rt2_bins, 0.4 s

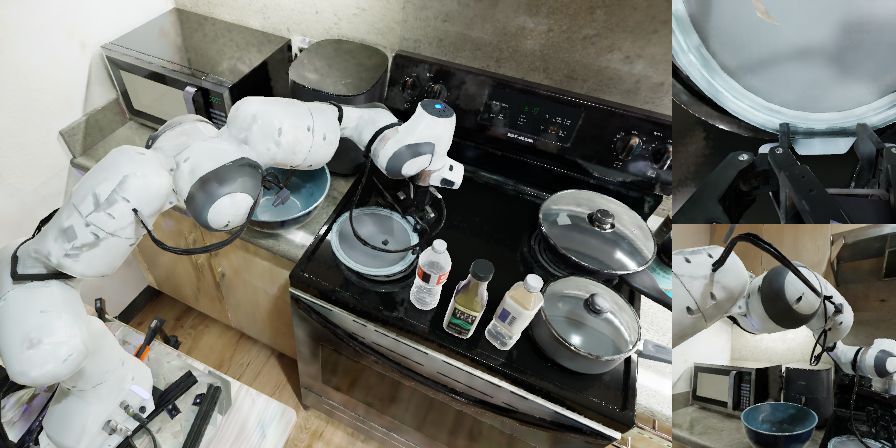R 632 -419 20, 0 2 -100, 62 79 2, 50. Camera -129 -550 853, 60 27 -75, 42 -91 1

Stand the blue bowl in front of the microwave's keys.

0 116 157 162 143 121 154 110
